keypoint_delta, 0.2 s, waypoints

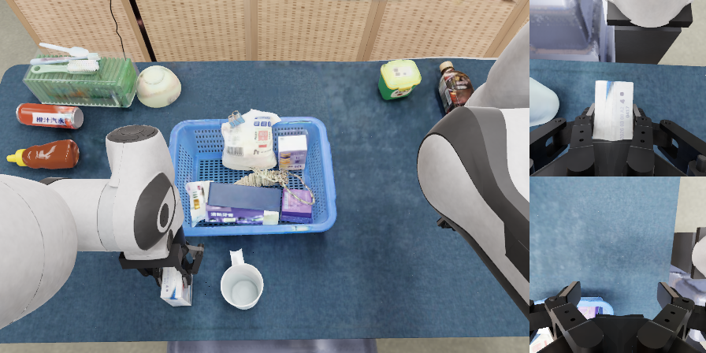R 265 547 230, 1 100 -3, 2 -3 -100, 85. L -174 756 142, 3 89 -45, -100 2 -4, 36. Camera 846, 0 90 43, 100 0 0

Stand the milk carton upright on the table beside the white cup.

L501503498476501501528499503
